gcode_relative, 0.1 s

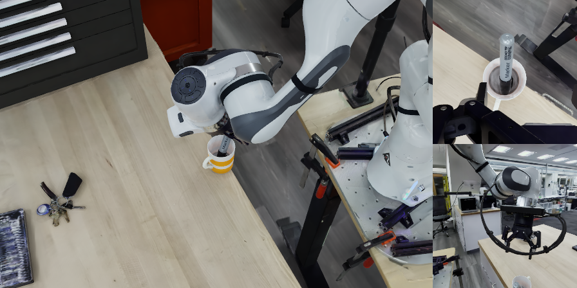R 406 -172 184, -33 -29 -90, -65 76 -1, 88. Camera 669 538 1207, -18 -55 -82, -95 32 0

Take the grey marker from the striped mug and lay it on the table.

G91 G1 X-3.3 Y-10.8 Z-7.1 A0.1 B0.1 C-0.3 S87.8
